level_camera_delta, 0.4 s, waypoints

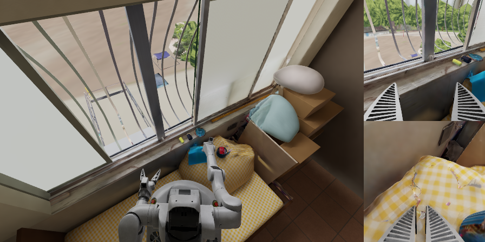R 308 1413 808, 32 82 47, 91 -14 -38, 19. L -247 1139 449, 3 38 92, 100 -1 -2, 119. Camera 1675, -1 77 64, 100 1 0

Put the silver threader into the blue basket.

R502496497499499499501
